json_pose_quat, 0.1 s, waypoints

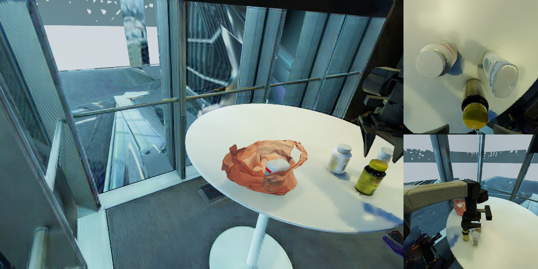R 400 -56 132, 4 -5 -100, -78 -62 0, 63. Camera 251 599 440, 76 -42 -49, -48 -88 2
{"arm": {"position": [0.400, -0.056, 0.132], "rotation": [0.016, 0.900, -0.435, 0.027], "gripper": 0.063}}

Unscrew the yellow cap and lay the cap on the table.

{"arm": {"position": [0.396, -0.059, 0.133], "rotation": [0.012, 0.893, -0.450, 0.017], "gripper": 0.064}}
